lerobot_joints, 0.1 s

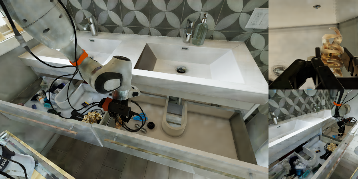R joints -15 30 -11 -130 -4 144 -29, 383 -231 -150, -33 -3 -94, -12 99 2, 38. Camera 125 -499 450, 60 37 -71, 48 -88 -6
{"j1.pos": -15.5, "j2.pos": 30.1, "j3.pos": -10.9, "j4.pos": -130.5, "j5.pos": -4.2, "j6.pos": 143.8, "j7.pos": -28.6, "grip.pos": 44}

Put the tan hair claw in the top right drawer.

{"j1.pos": -17.0, "j2.pos": 43.1, "j3.pos": -10.5, "j4.pos": -122.5, "j5.pos": -4.5, "j6.pos": 148.7, "j7.pos": -29.5, "grip.pos": 0}
